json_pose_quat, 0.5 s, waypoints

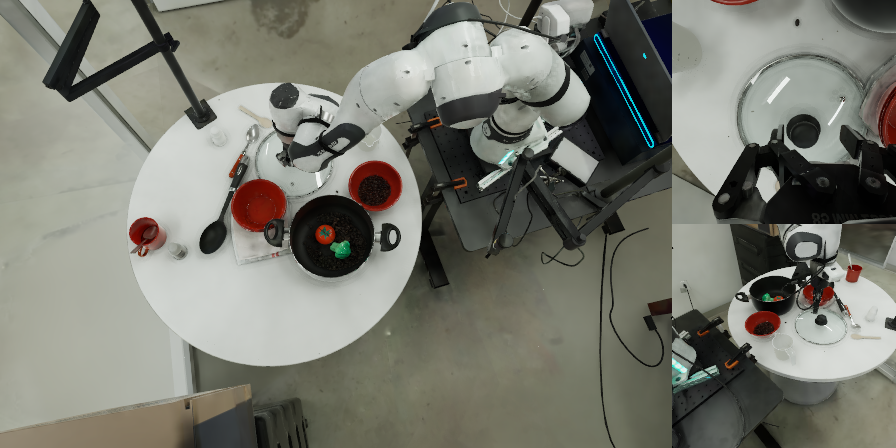R 554 -148 104, -3 0 -100, 86 50 -2, 70. Camera 626 450 1430, -8 -26 -96, -95 31 0
{"arm": {"position": [0.554, -0.148, 0.104], "rotation": [0.012, -0.498, -0.867, 0.006], "gripper": 0.070}}

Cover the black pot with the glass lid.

{"arm": {"position": [0.568, -0.171, 0.091], "rotation": [0.000, -0.499, -0.867, 0.004]}}
